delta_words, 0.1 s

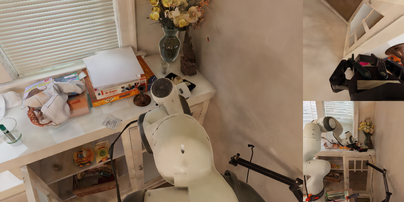R 103 697 618, 21 84 50, -92 0 39, 67. Camera 749, 0 72 69, 100 0 0

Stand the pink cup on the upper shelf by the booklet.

R left 5 up 29 away 42 tipaway 2 cw 12 tipright 2 open 1
